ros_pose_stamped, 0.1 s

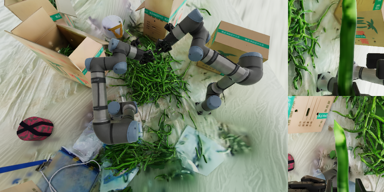R 293 86 555, -6 61 -79, 8 -78 -62, 33. L 252 110 522, 9 -81 -57, 10 -56 82, 21. Camera -295 231 1208, 37 -5 -93, -6 -100 3
right_pose: {position: {x: 0.2927, y: 0.0856, z: 0.5552}, orientation: {x: -0.944, y: -0.049, z: 0.016, w: 0.325}}
right_gripper: {position: 0.0335}
left_pose: {position: {x: 0.2519, y: 0.1104, z: 0.5221}, orientation: {x: 0.884, y: 0.066, z: 0.018, w: 0.462}}
left_gripper: {position: 0.0209}

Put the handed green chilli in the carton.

right_pose: {position: {x: 0.2925, y: 0.0828, z: 0.5571}, orientation: {x: -0.944, y: -0.049, z: 0.016, w: 0.326}}
right_gripper: {position: 0.0331}
left_pose: {position: {x: 0.2520, y: 0.1104, z: 0.5220}, orientation: {x: 0.884, y: 0.067, z: 0.018, w: 0.462}}
left_gripper: {position: 0.0200}
